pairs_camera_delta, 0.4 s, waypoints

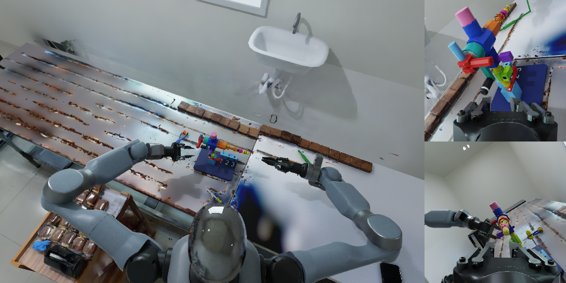R 240 83 1196, -95 -26 17, 25 -34 90, 24. L -95 53 1290, 78 4 62, 4 99 -11, 33. Camera 1229, 2 -56 -83

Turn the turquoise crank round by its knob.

R: position x=+0 y=+0 z=+0 grip=+1 | L: position x=+0 y=-32 z=-3 rotation rx=+3.9 ry=+2.8 rz=+16.0
